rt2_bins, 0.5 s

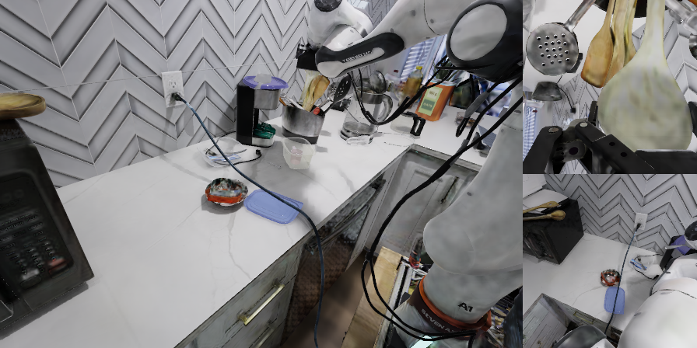R 619 -460 339, 36 -73 -58, 91 41 5, 81. Camera 163 511 504, 47 -69 -55, -80 -60 7

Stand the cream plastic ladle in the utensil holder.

0 128 128 128 128 128 128 138
